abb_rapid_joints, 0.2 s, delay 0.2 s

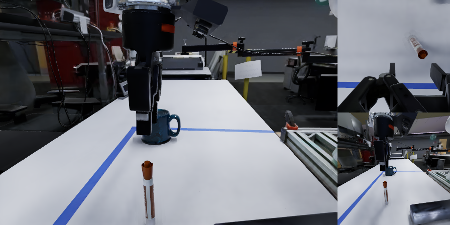R joints 43 -5 -29 -149 -3 149 15, 441 110 176, 6 3 -100, -2 100 2, 55. Camera 367 433 293, 12 -95 -29, -99 -11 -2
MoveAbsJ [42.7,-4.7,-29.4,-148.9,-2.9,148.9,14.6], vmax, fine, tool0;
g_MoveTo 55.3;

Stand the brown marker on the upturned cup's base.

MoveAbsJ [44.5,1.4,-27.9,-145.5,1.3,147.5,16.1], vmax, fine, tool0;
g_MoveTo 55.4;
